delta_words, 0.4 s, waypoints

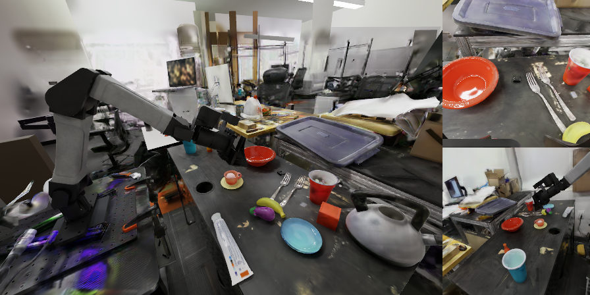R 43 293 496, 81 50 31, 37 -2 -93, 70. Camera 419, -4 42 90, 100 9 0

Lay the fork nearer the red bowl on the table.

R right 76 down 42 near 68 tipnear 8 ccw 16 open 1
